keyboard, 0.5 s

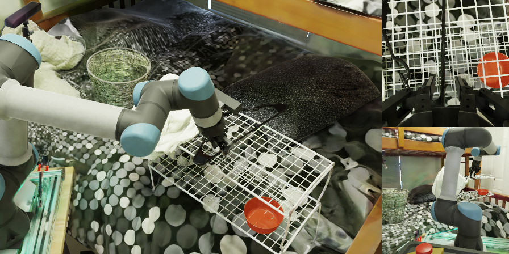R 83 763 785, 26 94 23, 67 0 -74, 32. Camera 1168, 0 66 75, 100 0 0

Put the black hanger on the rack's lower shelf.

> d1 f4 w2
